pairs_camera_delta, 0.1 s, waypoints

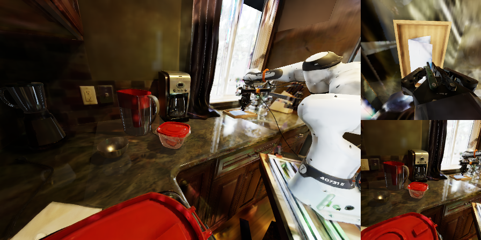R 576 -99 1126, -5 94 35, 33 35 -88, 9. Camera 362, 4 -93 -37

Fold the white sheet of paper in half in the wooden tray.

position x=+2 y=+33 z=+4 rotation rx=+1.2 ry=+1.7 rz=+0.3 grip=-9
